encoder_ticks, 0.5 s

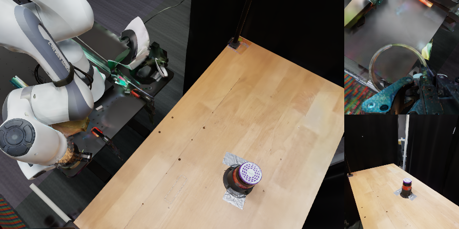R joints -24 -4 -18 -167 -7 153 20, 219 -197 70, -15 7 -99, 82 57 -8, 4. Camera 591 -141 795, -30 34 -89, 75 67 0
1775,1997,1843,150,1970,3790,2270,4

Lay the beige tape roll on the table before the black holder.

1788,1982,1831,145,1957,3779,2285,1
